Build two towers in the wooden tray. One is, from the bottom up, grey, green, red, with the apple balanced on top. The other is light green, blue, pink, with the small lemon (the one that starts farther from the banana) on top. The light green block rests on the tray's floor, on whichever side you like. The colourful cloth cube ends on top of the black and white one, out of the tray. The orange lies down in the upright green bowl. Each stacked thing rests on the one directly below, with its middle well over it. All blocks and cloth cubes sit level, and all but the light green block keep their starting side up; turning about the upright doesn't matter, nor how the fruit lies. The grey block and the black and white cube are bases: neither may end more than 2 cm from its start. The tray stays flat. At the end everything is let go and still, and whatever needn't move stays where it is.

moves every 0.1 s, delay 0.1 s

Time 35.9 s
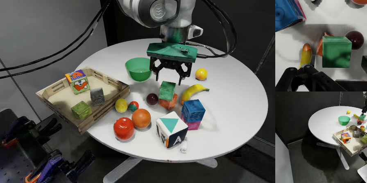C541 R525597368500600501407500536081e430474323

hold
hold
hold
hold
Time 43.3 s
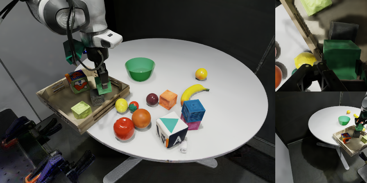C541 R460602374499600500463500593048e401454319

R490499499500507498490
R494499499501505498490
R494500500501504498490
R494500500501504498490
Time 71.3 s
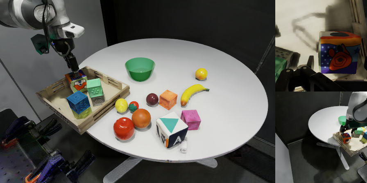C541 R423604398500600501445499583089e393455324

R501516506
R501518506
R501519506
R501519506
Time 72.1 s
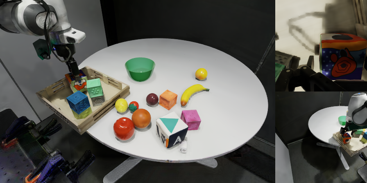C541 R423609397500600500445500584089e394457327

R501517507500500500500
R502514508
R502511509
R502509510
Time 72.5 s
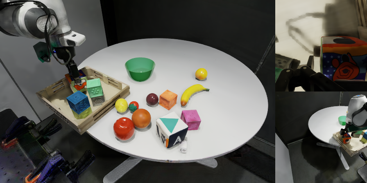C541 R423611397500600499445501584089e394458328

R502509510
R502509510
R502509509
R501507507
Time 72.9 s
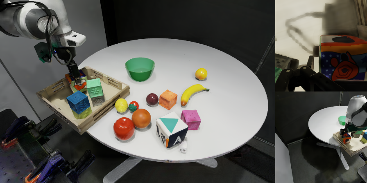C541 R423612398500600500445500584089e394459329

R501504504
R501501501
R502499500
R501497499
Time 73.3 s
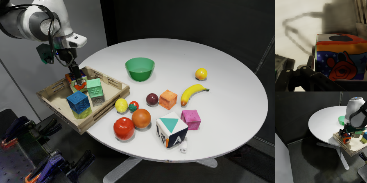C541 R423614400500600500445500584089e395460331

R500497498
R499498498
R499498498
R499498498
R499498498
R499498498
R499498498
R499498498
R499498498
R499498498
R499498498
R499499498
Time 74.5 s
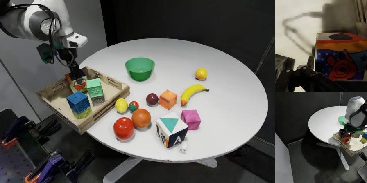C541 R423614400500600500445500584089e395460331

R499499498
hold
hold
hold
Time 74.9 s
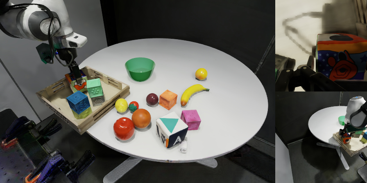C541 R423613399500600500445500584089e395460331

hold
hold
R500501500500500500460
R500501500500500500460
R500501500500500500460
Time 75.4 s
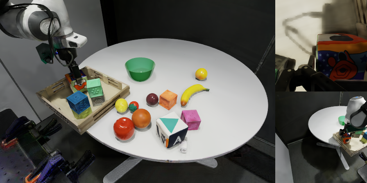C541 R423613399500600500445500584081e395460331

R500501500500500500460
R503490495498500500460
R505479490497500501460
R505458490497500501460
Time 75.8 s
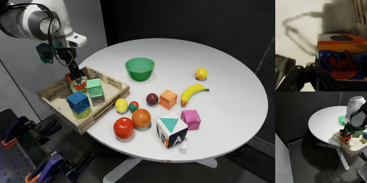C541 R423613399500600500445500584068e395459329

R505440492
R509426491
R512419488
R525425477500502499490
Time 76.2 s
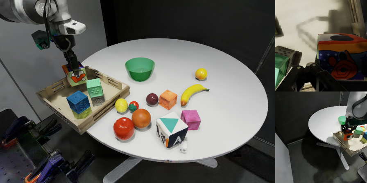C541 R424598398498600498445501584068e393453320

R537434469
R544453464500503498490
R546469464
R544480466499502499490
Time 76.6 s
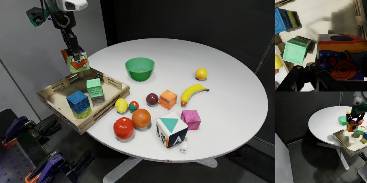C541 R434579392499600499447500585068e391447305

R531489476
R531493477
R534495477499501499490
R540495473
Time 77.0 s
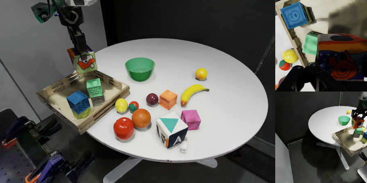C541 R444575384499600499449500586068e391446300

R533495477
R535495476500501499490
R536496476500502499490
R541497473
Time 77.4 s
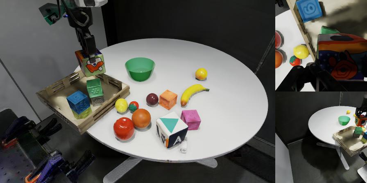C541 R453575377499600499450500586068e393445298

R533498478
R535499479500501499490
R538500479500501498490
R543502477500502498490
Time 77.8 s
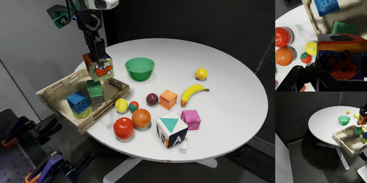C541 R462575370499600499451500587068e394445297

R538502483
R541504483
R544506484500502498490
R550508481
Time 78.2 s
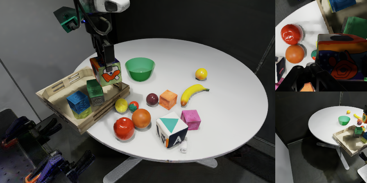C541 R470575362499600500452500588068e396446296

R543508487
R544510486
R546511486501502499490
R550513483501503499490
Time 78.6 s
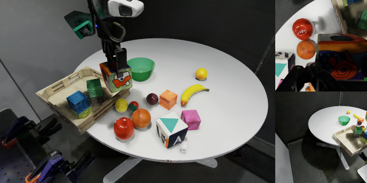C541 R479576356499600499453500588068e399446297

R544511487500503499490
R545512485
R546513485500502498490
R551514482
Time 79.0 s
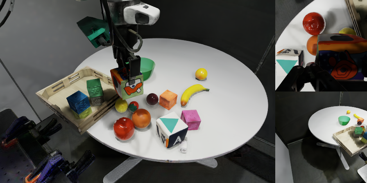C541 R488578349499600500455500589068e403448300

R544512486500502498490
R545514484
R547515484500503499490
R551517481500503499490
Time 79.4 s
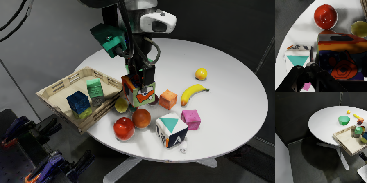C541 R497581343499600500456499590068e407450303

R545515485
R545517483
R544518484
R544518484499501499490
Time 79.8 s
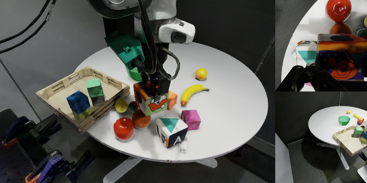C541 R506584337499600501458499591068e413453306

R542517485
R534514491
R529514495
R525513497
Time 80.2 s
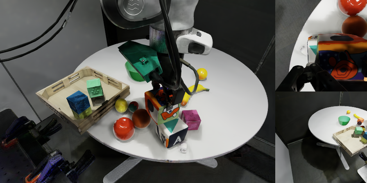C541 R514588332500600500459500591068e418457308

R523513497
R522512497
R521512498500501499490
R520511499
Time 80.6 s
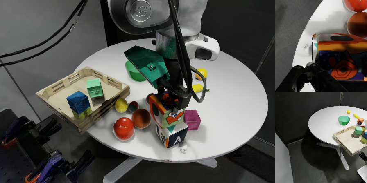C541 R518590330500600499459500591068e421459309

R519511500
R519511500
R518510500
R516509501
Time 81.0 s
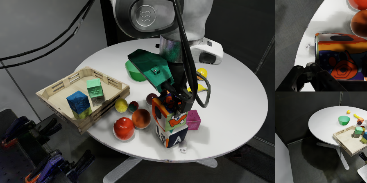C541 R519592328499600499459501591068e423460310

R515507503
R514506504
R513505504
R512505504
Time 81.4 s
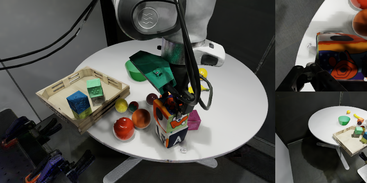C541 R520592328499600499459501591068e424461310

R511505503
R508505502
R505503501
R502501500
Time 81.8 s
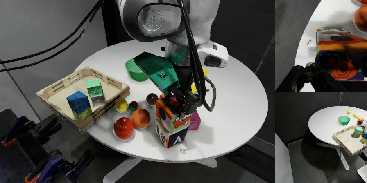C541 R523594329500600500459500591068e425463311

hold
R499498500
R499498500
R498498500
R498498500
R498498500
R498498500
R498498500
R498498500
R498498500
R498498500
R498499500
R498499499
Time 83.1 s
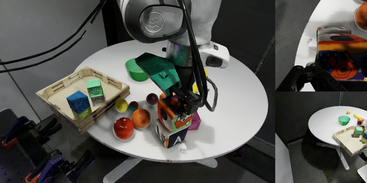C541 R524594329501600499459501591068e426463312

R498500499
R497500499
R497501499
R498501499500500501521
R498500499500500500521
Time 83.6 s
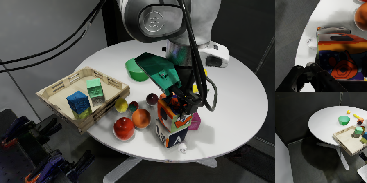C541 R524594329501600500459501591068e426463312

R499500500500500500521
R499500500500500500514
R498490500500500502505
R497481500499501503500
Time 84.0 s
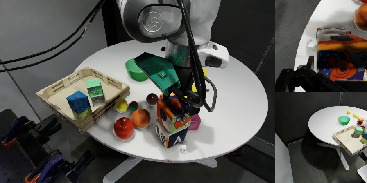C541 R523593329500600500460500591089e425463311

R505464504498506506500
R516450507496510508500
R530451512495513508490
R540460514494515508490
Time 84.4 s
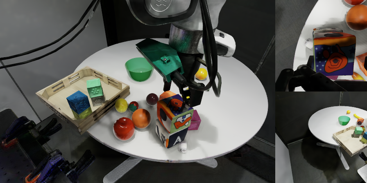C541 R523584331495600502464497593088e424461310

R540477513493513507491
R544502513492513507500
R547522516492514508500
R541529515493512507500
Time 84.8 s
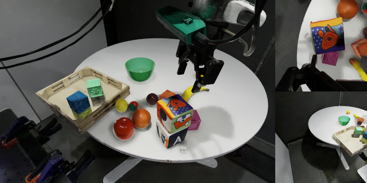C541 R531573335488599501475496597078e429466311

R536541515494512508500
R529549513495513509500
R525553513496514509500
R521556510496512508500
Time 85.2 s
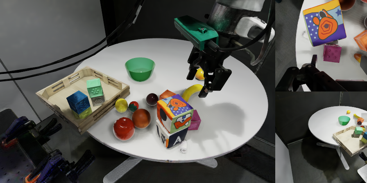C541 R539582338481598500486497599078e439479315

R516555508496509506500
R512550507496507504500
R508543507497505503500
R506530507497504502500
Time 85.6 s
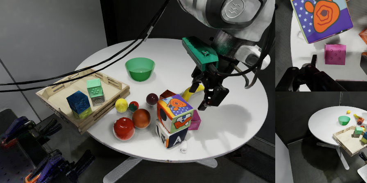C541 R542596339476597500493498600078e447491316

R506525506498504501500
R505522505498503501500
R505522505498503501500
R505522504498503500500
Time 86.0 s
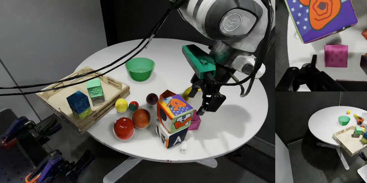C541 R542601339475597500494498600078e449495317

R505522504498503500500
R505522505498503500500
R505522505498502500500
R505522505498502500500
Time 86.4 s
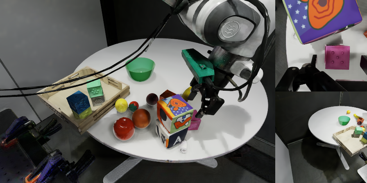C541 R542604339474597500494499600078e450497317

R506519505498502499500
R506516504498503499500
R506513504498503499500
R505512504498503500500
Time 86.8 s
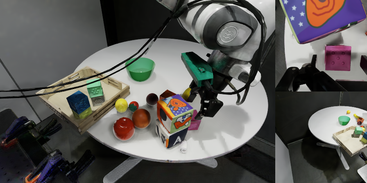C541 R542606339474597500494499600078e450499317

R505511504
R504512504
R503511504
R502508503
